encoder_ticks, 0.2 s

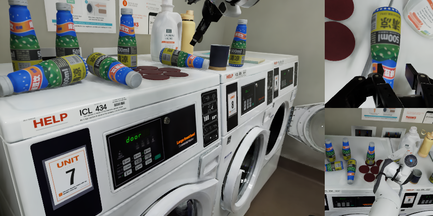R joints -6 13 -23 -92 17 142 115, 702 -338 117, 61 -19 -77, 30 -85 45, 36. Camera 202 432 145, 61 -72 -33, -75 -66 5
1982,2197,1782,1007,2245,3663,3359,36

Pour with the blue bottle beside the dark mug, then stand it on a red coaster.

1927,2249,1814,1066,2372,3629,3292,77
